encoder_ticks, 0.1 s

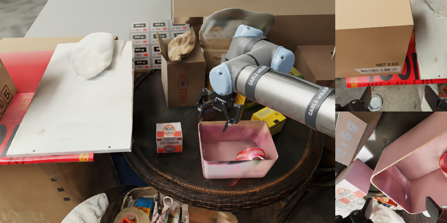R joints -58 -129 -69 -82 118 64, 595 -114 148, -38 31 -87, -57 -82 -4, 88. L joints -44 -52 -110 -85 71 41, 371 546 452, 49 4 -87, 2 -100 -3, 88. Camera -4 7 848, 69 2 -73, 1 -100 -2
1391,578,1267,1112,3387,2773,88,1547,1452,798,1080,2857,2519,88

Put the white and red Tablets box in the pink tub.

1469,592,1255,1236,3273,3153,88,1547,1452,798,1080,2857,2519,88
